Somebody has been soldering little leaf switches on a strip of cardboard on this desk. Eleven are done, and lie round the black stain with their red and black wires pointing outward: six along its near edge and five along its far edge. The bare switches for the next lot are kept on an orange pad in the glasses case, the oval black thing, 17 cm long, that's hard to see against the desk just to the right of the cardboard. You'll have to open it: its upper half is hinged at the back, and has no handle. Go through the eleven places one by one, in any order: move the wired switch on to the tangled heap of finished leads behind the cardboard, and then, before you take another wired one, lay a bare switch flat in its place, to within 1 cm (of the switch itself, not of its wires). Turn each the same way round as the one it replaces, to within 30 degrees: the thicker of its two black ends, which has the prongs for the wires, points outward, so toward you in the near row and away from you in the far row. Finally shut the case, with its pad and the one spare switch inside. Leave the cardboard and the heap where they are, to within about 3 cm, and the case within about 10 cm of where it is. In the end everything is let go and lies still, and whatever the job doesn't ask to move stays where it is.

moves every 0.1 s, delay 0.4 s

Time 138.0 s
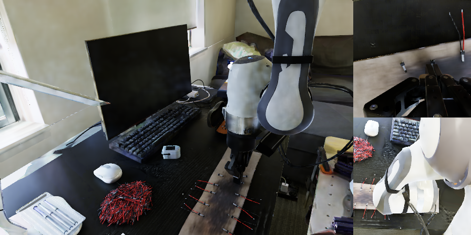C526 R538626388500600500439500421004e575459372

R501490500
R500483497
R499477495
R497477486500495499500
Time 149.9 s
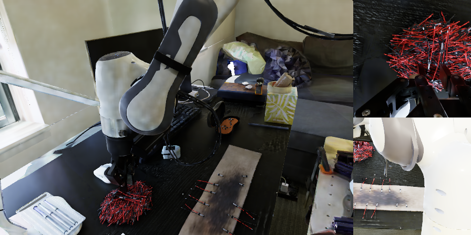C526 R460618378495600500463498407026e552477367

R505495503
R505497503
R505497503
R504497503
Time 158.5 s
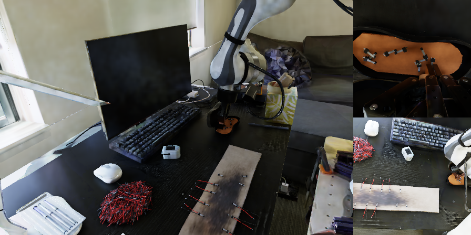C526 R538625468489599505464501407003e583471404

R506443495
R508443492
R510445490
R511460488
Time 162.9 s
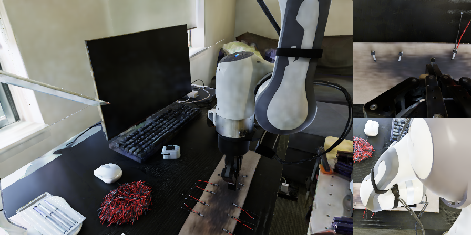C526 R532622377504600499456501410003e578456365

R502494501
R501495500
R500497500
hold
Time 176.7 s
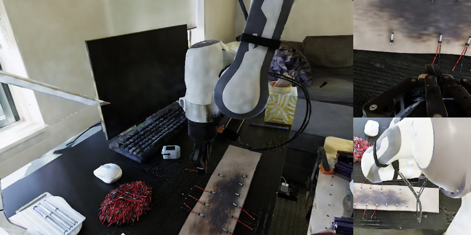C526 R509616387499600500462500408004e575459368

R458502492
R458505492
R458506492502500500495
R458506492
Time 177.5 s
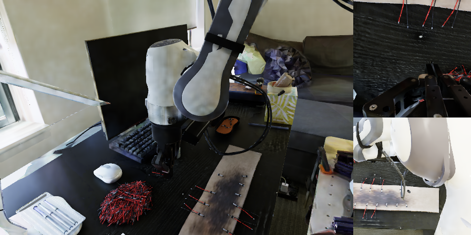C526 R485614381496600500462499407004e565464366

R462513495
R469513496503500500495
R479513498
R488513500
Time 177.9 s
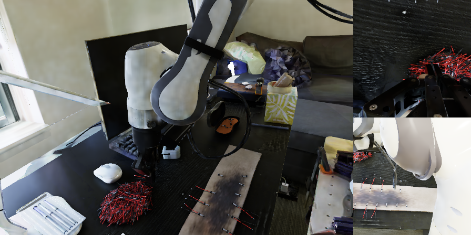C526 R474615379495600500462498407004e560469366

R494511502
R497509503
R498506503503501500521
R498503503503501500521
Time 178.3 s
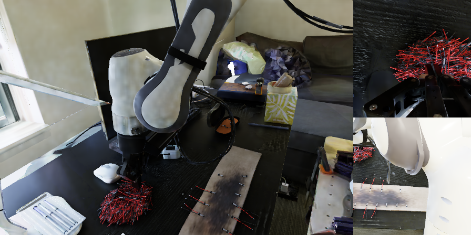C526 R466618377494600500463498407004e555473365

R498502503503501500520
R498502503503500500511
R498497503
R498493502
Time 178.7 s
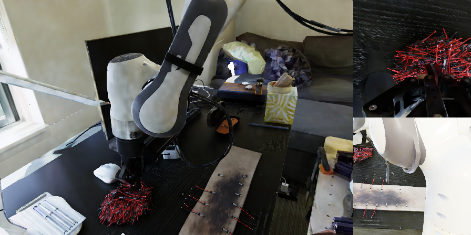C526 R466619377495600500463498407015e554475365

R499486501
R500479501
R503481501
R504483501
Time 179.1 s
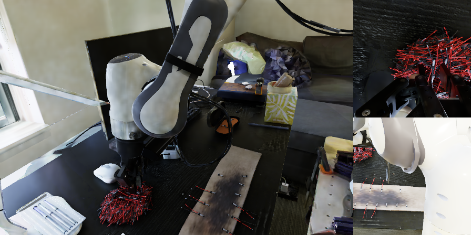C526 R466619378495600502463500407026e554475365

R505488501
R506492501
R507494501
R507495501
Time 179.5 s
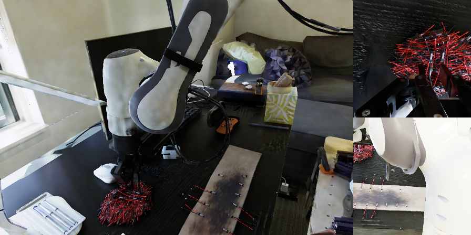C526 R464616378494600502463500407026e555474365

R506495500
R505496499
R505497499
R504499499
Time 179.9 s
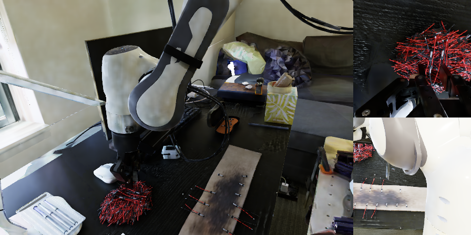C526 R464615378495600502463500407026e555473365

R503500500
hold
hold
hold
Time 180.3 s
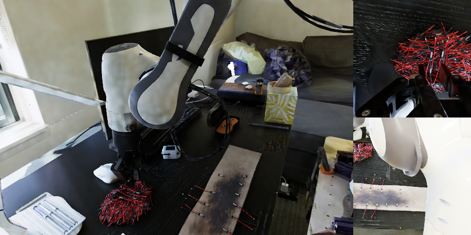C526 R465614378495600503463501407026e556472364

hold
hold
hold
hold
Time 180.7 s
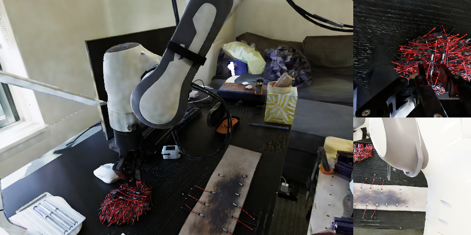C526 R466614378496600503462501407026e557472365

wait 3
R500499510500503501500e501500504
R507496536501509501500e505497513
R519491574502518501500e513493526
R538485615503528502500e523487539
R535486594502522502500e522488532
R553482610502528502500e531484536
R573479620503535503500e539481537
R560484589503528502500e532485527
R582481602504532503500e541483529
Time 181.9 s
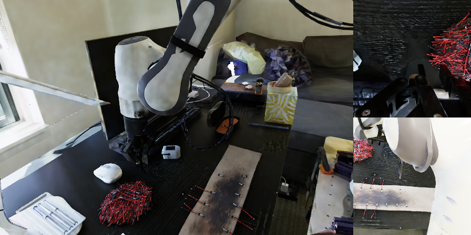C526 R473611405496600507444504418026e561470372

R601479604504537503500e547481526
R579484575503529503500e537485518
R596482577503532503500e543484516
R603482569504534503500e544484512
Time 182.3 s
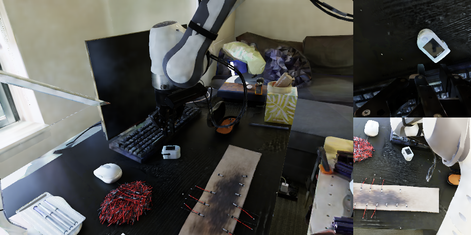C526 R493606438498599511421506439026e570466383

R610482564504535503500e545485509
R603484552504530502500e541486505
R574488532503522502500e531489501
R537492512502512502500e517493497
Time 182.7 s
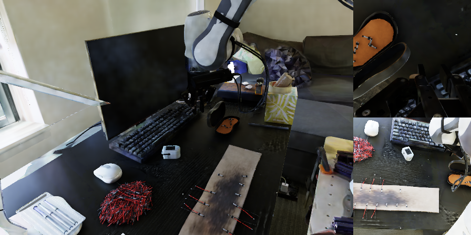C526 R523602466502599515405506471026e582462390

R509496499501505502500
R495498494
R494500495
R495500497
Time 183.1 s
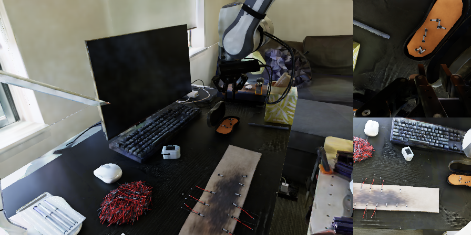C526 R552598481506598517400507497026e591459392

R497499498
R498499499
R498499499
hold
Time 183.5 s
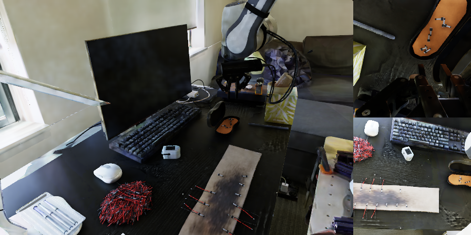C526 R551597480506598517400506499026e593459392

hold
hold
hold
hold
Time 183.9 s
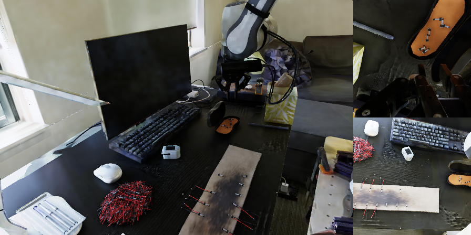C526 R550597480505598518400505498026e593459391

R501513500502497501488
R500525500504493501488
R501536500505490501491
R502544501506489500500
R503546504506489499500
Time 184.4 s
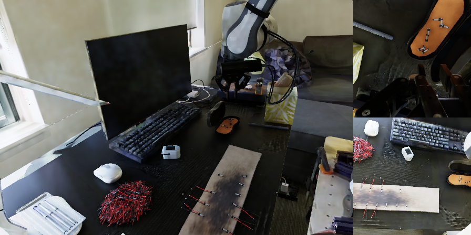C526 R550597480504598518400505498023e592459392

R502543505506490499500
R500537506505491499500
R499530506504494499500
R499524507502496498500
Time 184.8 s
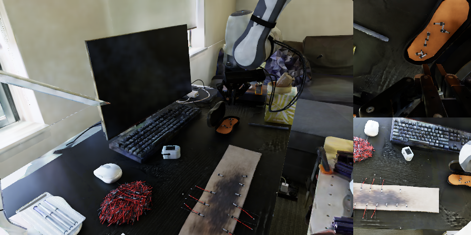C526 R550606478500597524401503489014e590461395

R500520507502498498500
R499517509502498498500
R500515510502499498500
R500514510501499498500
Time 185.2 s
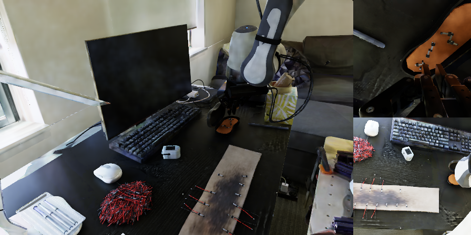C526 R550615478497596527402502482014e586466399

R500513511501499498500
R499513512502499498500
R499512512502499498500
R499512512502499497500
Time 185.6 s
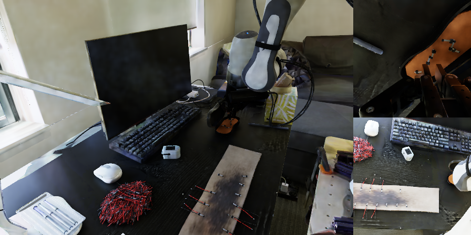C526 R551618477497596527402502482014e584468401

R499510512502499497500
R499508512502498497500
R499507512502498498500
R500506511
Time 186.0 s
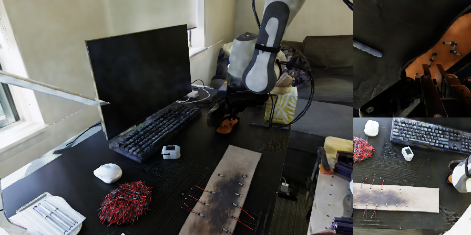C526 R551620477497596527402502482014e583469402

R500506511
R500506510
R499505507
R499503504
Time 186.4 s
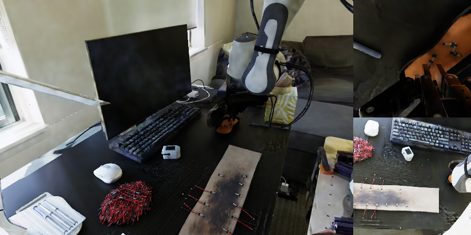C526 R550620477497596528402503482014e582470402

hold
hold
R500498499
R501498498
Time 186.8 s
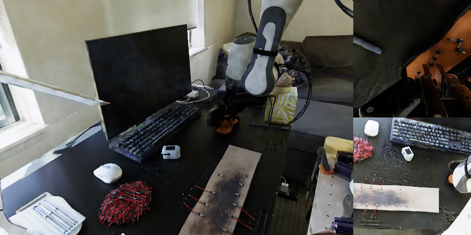C526 R550622480499596529402504481014e580471403

R501498498
R501498498
R501498498
R501498498
R501498498
R501498498
R501500498
R501501498
R501502498
R501503498
R501504498
R501505498
R500506498
R500506498
R500506498
R501507498
R501506499
R501506499
R500504499
R500504500
R500503500
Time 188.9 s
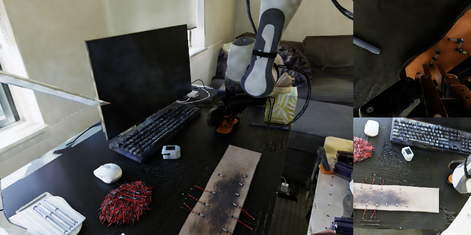C526 R550623480499596529402504481014e579472403

R500502500
hold
hold
hold
